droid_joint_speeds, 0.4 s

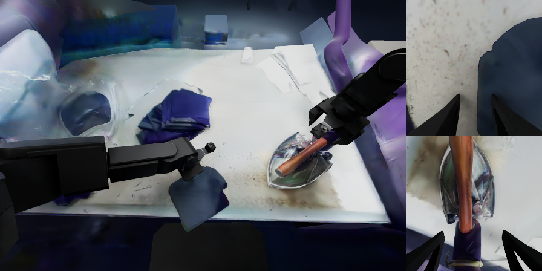R joints -80 54 107 -94 -13 63 19, 485 -317 191, 1 0 -100, 84 55 1, 74. L joints 39 -24 -91 85 48 14 -67, 430 78 15, 1 0 -100, -83 -56 -1, 39. Torso joints 20. Base. Camera 218 25 636, 50 0 -87, 0 -100 0

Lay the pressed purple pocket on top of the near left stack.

[0.00, 0.00, 0.00, 0.00, 0.00, 0.00, 0.00, 0.25, 0.00, 0.00, 0.00, 0.00, 0.01, -0.02, 0.00, 1.00, 0.000, 0.000, 0.000, 0.000]
